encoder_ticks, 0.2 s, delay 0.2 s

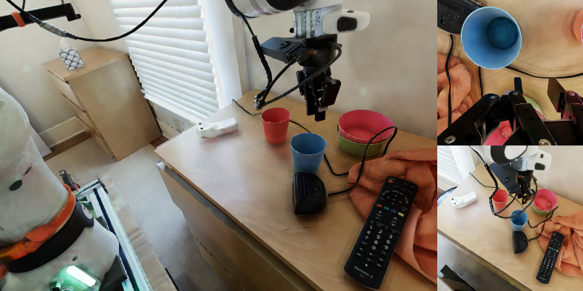R joints 26 23 -35 -119 7 135 12, 563 -102 118, -8 -13 -99, 41 90 -15, 35. Camera 136 -391 441, 38 70 -61, 79 -58 -18
2343,2307,1652,699,2129,3579,2184,35

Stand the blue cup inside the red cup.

2371,2217,1631,582,2082,3639,2201,35
